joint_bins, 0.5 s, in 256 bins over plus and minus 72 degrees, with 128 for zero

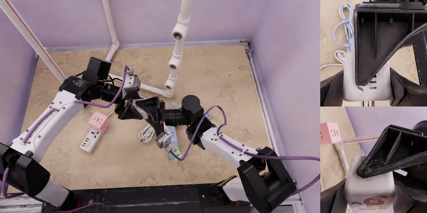R joints 30 85 40 37 -57 -86, 289 8 222, 4 100 -8, 19 7 98, 58. L joints -27 100 90 -47 59 40, 293 5 225, -14 -89 -43, -98 6 20, 60. Camera -9 -49 909, 41 -2 -91, -5 -100 0

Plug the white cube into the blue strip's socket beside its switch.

128 128 128 128 128 128 126 131 128 130 121 129 133 248
